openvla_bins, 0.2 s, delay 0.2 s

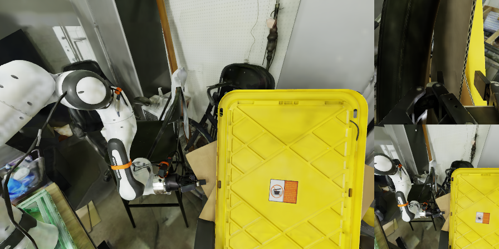R 73 241 661, 98 -15 -16, -14 14 -98, 46. Camera 544, -8 -81 -58

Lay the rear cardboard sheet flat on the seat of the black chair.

130 128 128 128 128 127 19
